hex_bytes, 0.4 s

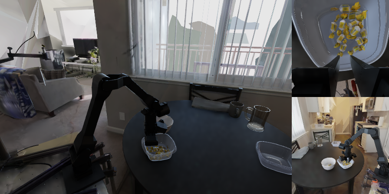R 23 548 635, 0 100 0, 4 0 -100, 21. Camera 617, 0 41 91, 100 0 0

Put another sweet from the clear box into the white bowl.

8267F19257FA802924BA1
